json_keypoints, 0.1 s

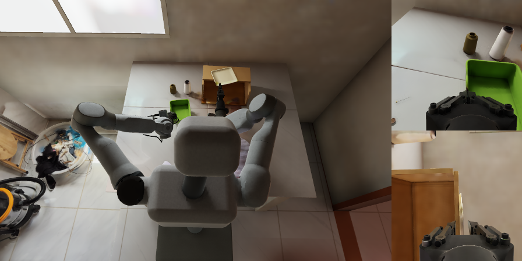R 696 -142 165, 100 0 -1, 1 -1 100, 25. L 559 154 71, 75 1 -66, 13 -98 14, 2. Camera -189 -18 1244, 47 1 -88, 2 -100 0
{"right": {"points": [576.2, -142.4, 165.6, 696.0, -141.8, 142.2, 696.3, -142.1, 187.7]}, "left": {"points": [469.1, 153.2, 149.9, 560.6, 143.3, 72.0, 557.6, 165.4, 69.0]}}

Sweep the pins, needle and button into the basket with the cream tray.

{"right": {"points": [576.2, -141.7, 165.8, 696.1, -142.2, 155.1, 696.2, -142.3, 175.1]}, "left": {"points": [469.3, 153.3, 150.0, 560.5, 144.7, 71.9, 557.8, 164.3, 69.2]}}
